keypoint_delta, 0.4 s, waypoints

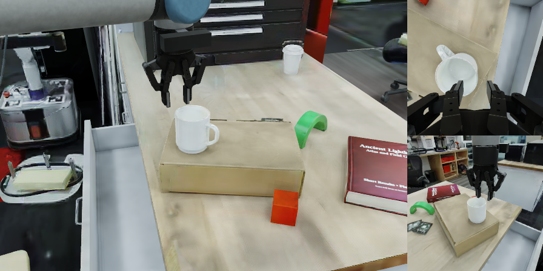R -58 355 729, 0 100 0, -92 0 -39, 36. Camera 574, 0 53 85, 100 0 0

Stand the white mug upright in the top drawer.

R500561495504500502496500499
